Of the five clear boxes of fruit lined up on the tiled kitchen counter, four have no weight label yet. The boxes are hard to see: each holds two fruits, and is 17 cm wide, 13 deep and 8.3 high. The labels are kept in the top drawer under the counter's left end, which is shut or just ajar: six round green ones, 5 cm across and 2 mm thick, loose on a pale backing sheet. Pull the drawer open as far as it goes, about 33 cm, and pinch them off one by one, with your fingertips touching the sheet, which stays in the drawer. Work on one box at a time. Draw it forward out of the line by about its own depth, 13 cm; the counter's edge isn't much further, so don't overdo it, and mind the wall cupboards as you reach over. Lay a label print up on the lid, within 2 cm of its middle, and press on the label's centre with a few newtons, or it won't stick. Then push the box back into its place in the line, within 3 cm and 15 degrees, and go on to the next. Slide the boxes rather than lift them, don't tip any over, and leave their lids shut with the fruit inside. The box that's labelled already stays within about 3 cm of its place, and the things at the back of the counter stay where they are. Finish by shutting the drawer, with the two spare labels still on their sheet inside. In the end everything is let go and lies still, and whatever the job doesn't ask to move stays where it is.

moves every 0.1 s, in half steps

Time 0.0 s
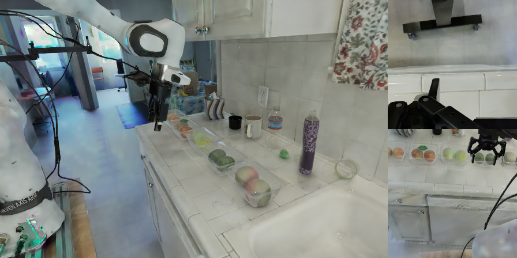C523 R458572430472595490460498592088e380460382

R490512518501500497480
R479522538503500493480
R458546578504498488482
R436566611506500484492
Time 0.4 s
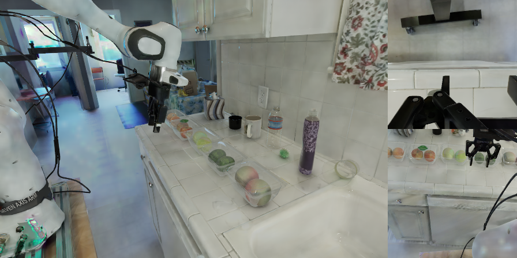C523 R456575436476597491458498591067e380461383

R421580635508500480500
R416586641507502478500
R414586640509502477500
R416586638510502479500
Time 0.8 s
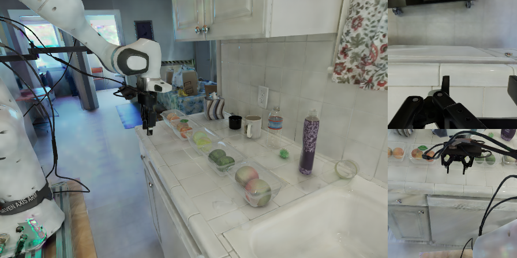C523 R446586455487599494456500590067e380461387

R418586637510502479500
R417586636510502479500
R420582629510502475500
R421580624509502473500
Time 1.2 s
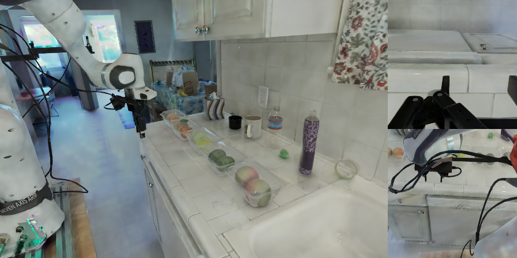C523 R433598477498600500456499590067e384463395

R422576618512502471500
R421574616515502469500
R420570615517502467500
R418568616518504465500
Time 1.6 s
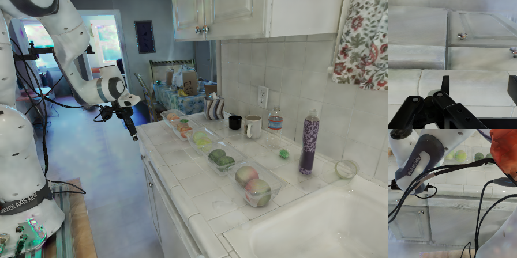C523 R418610496518598508455501589067e387468408

R420568619518504465500
R421568624519504464500
R423566624519504464500
R428566621519504464500
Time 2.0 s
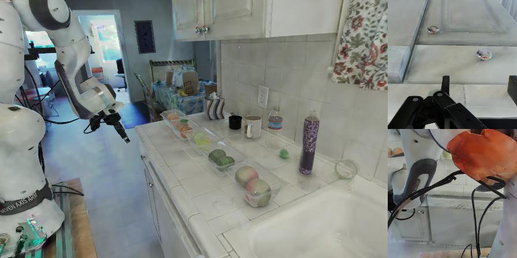C523 R405618510532593516455500589067e385474421

R452552598515504469500
R469540580511504473500
R493524552507502481500
R511510531506502487500
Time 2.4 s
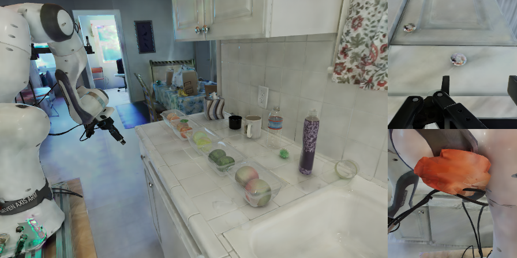C523 R395625522543588521456500590067e379482432

R519502518503502491500
R520498508503502493500
R516496506501502494500
R510496505
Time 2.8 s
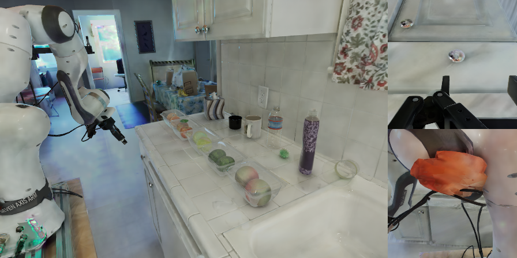C523 R396626523545587522457500590067e379483434

R507498503
hold
hold
hold
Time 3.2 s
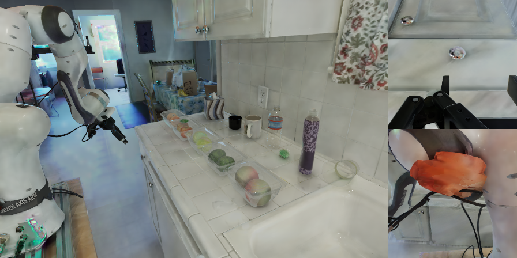C523 R397625524547586522457501590067e379483434

hold
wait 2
R513522501502500496500
R525546502503500493500
R548588504506502487500
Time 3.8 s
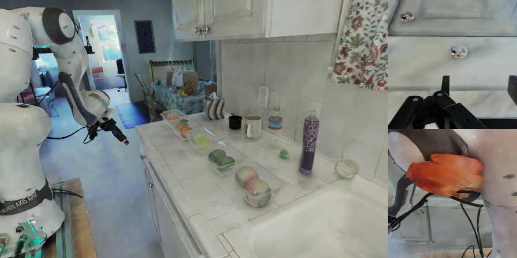C523 R400628524549584523457501590067e378485436

R564624506507502486500
R561628513507502486500
R551618517505502490500
R542598525504500495500
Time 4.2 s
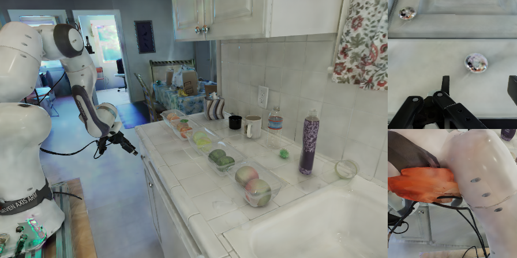C523 R410645523556579524459502591067e378497445

R536580529
R533564529
R528556525
R515540516502500506500
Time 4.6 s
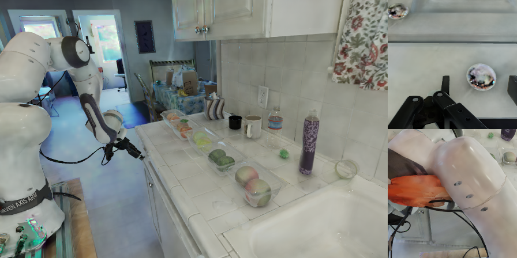C523 R416653527559577525459502591067e379505450

R505528511501500509500
R499516506501500509500
R494510502500498507500
R494508499500498507500
